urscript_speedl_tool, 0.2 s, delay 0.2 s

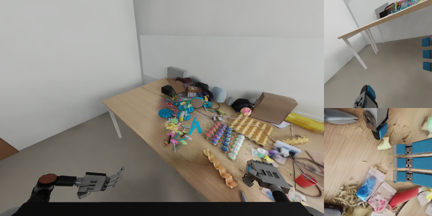R 519 708 251, 3 99 -16, -82 -7 -57, 31, tips -99 -66 136, -96 -107 133, -72 -125 131, -46 -141 127. L -432 822 333, -28 37 88, 96 5 28, 144, tips -104 36 147, -157 205 127, -127 221 126, -94 234 127. Base. Camera 729, 0 58 81, 100 0 0

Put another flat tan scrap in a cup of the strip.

speedl(in_tool([-0.004, -0.002, 0.009, 0.00, 0.00, 0.00]), a=5) # right
rq_move(197) # right
set_thumb([0.000, 0.000, 0.000]) # right
set_index([0.000, 0.000, 0.000]) # right
set_middle([0.000, 0.000, 0.000]) # right
set_ring([0.000, 0.000, 0.000]) # right
speedl(in_tool([0.000, 0.000, 0.000, 0.00, 0.00, 0.00]), a=5) # left
rq_move(1) # left
set_thumb([0.000, 0.000, 0.000]) # left
set_index([0.000, 0.000, 0.000]) # left
set_middle([0.000, 0.000, 0.000]) # left
set_ring([0.000, 0.000, 0.000]) # left
set_base([0.000, 0.000, 0.00])
